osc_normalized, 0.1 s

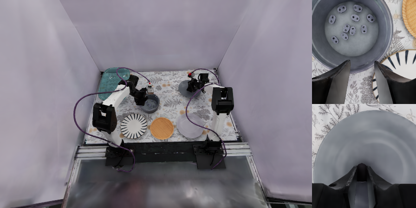R 511 -236 35, 57 54 -62, 66 -75 -5, 16. L 329 139 124, 8 -56 -83, -98 -17 2, 40. Camera -179 38 941, 51 1 -86, -2 -100 -2

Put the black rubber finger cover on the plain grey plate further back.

[0.003, -0.001, -0.012, 0.000, 0.000, 0.000, 1.00, 0.000, 0.000, 0.000, 0.000, 0.000, 0.000, 0.11]
